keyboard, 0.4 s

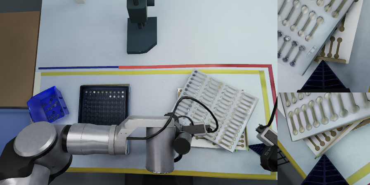R 347 683 -113, -39 92 6, 67 24 70, 0. L 75 681 -49, 28 96 3, 11 0 -99, 0. Camera 717, -10 99 14, 100 10 0

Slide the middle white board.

R> d3 f1 s5 q1 l2 L> a5 f3 w17 e3
